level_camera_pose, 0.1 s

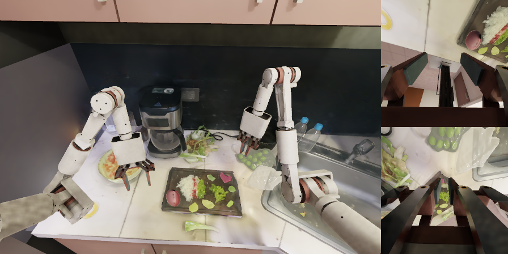R 224 503 455, -2 100 -1, 71 1 -70, 15. L -177 517 310, 7 97 -25, 96 0 27, 63. Base. Camera 843, 0 64 77, 100 0 0
R556626364498600499571501430015 L456629328507597475596500527063 B500500500

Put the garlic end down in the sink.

R572635362493600497565502424009 L456629328507597475596500527064 B500500502
